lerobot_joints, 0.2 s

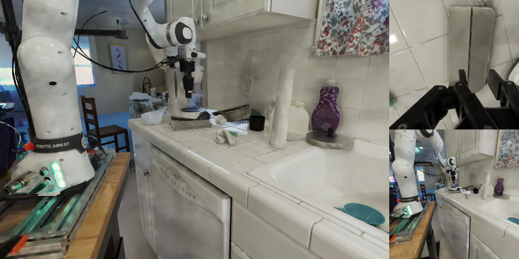R joints 27 15 20 -113 -8 126 47, 416 426 163, -1 -3 -100, -11 99 -3, 34. Camera 288 -620 284, 14 95 -27, 99 -15 -3
{"j1.pos": 27.2, "j2.pos": 14.9, "j3.pos": 20.0, "j4.pos": -113.0, "j5.pos": -8.3, "j6.pos": 125.8, "j7.pos": 46.6, "grip.pos": 39}

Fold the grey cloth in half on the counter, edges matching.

{"j1.pos": 26.6, "j2.pos": 14.5, "j3.pos": 20.3, "j4.pos": -113.7, "j5.pos": -7.8, "j6.pos": 126.9, "j7.pos": 45.8, "grip.pos": 38}
